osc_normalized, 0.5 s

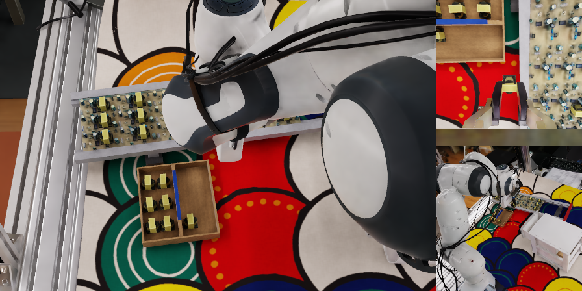R 526 173 97, 5 1 -100, 99 11 5, 17. Camera -7 207 892, 54 -3 -84, -2 -100 2

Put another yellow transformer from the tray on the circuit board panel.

[0.382, -0.240, 0.026, 0.006, -0.052, 0.040, 0.71]
